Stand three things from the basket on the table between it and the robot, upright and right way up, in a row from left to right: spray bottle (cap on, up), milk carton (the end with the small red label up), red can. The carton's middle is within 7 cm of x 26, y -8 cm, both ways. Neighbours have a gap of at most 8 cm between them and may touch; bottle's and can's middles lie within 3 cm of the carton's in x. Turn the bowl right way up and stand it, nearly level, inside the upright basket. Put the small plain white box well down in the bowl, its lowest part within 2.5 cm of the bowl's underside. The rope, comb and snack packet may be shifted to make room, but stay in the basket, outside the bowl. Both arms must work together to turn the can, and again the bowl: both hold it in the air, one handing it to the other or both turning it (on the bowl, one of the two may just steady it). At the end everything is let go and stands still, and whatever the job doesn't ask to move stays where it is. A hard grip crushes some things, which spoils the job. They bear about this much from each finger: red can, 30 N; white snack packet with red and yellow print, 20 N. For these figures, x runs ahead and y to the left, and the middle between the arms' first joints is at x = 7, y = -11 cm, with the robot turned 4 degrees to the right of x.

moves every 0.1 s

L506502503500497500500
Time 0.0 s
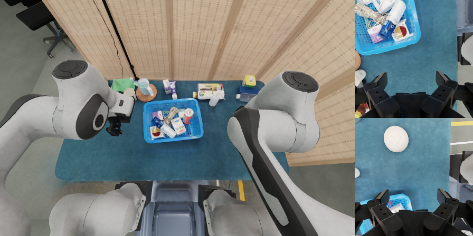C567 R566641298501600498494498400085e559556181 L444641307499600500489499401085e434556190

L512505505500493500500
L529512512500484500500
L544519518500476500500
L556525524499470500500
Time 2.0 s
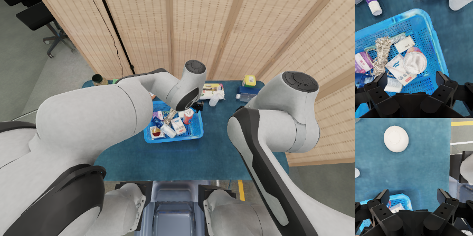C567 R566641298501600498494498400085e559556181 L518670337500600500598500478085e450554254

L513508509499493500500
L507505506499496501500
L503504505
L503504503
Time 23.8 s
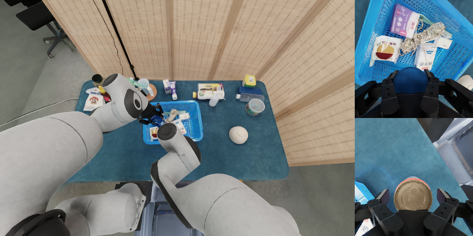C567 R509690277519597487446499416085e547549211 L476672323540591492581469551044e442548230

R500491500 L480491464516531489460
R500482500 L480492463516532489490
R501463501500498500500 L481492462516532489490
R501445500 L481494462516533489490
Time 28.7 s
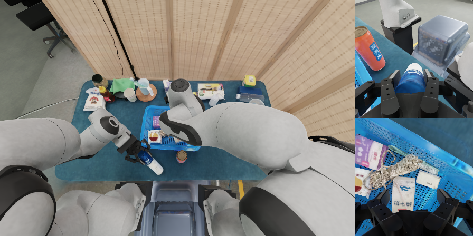C567 R505685330500600501591499542085e551554246 L464686273561559447431505427043e433549239

L495506499
L495506499
R500502502499504500500 L498501499
R500503504499507500500 L500497500501500501490
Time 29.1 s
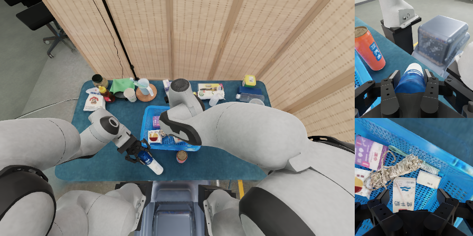C567 R505685330500600501591500541085e551554246 L464686273561559447431505427043e433549239

R501508511500517500500 L501494500502501502490
R502512517500526500500 L501492500504502504490
R502517522500532499500 L501490499506504506490
R502520525500535499500 L501489498507505508490
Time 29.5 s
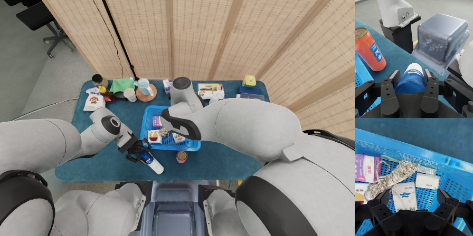C567 R506688334499600500598501518085e550556250 L465685273558562447429507430043e433549237

R501525524500530499500 L500488496509507510490
R501529522500524499500 L500487495510510511490
R500531519500515498500 L500487494512513512490
R500531518500509498500 L500487494512515513490
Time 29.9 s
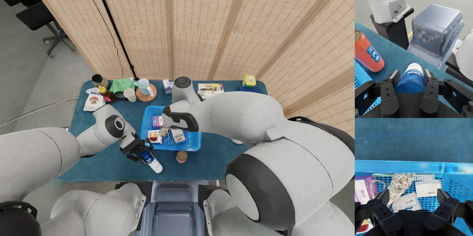C567 R506696339499600499600501496085e549560258 L466683273548570448421508439043e433548228

R499522519501504498500 L499488495514517513490
R498513521 L498489495515519512490
R497505523501499498500 L497490496516522512490
R496501524501497498500 L496491497517523511490
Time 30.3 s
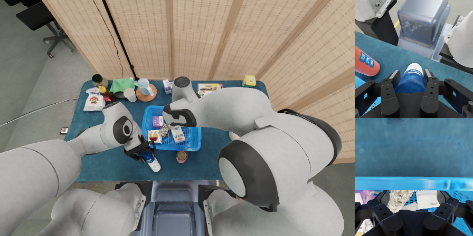C567 R506700344499600500600501495085e548564264 L467682273531580449410508458043e432548219

R496499523501495498500 L496492499518525510490
R496500523500493498500 L495494501519526508490
R497500524500493498500 L494495502519528506490
R497501525500493498500 L493496503519529505490
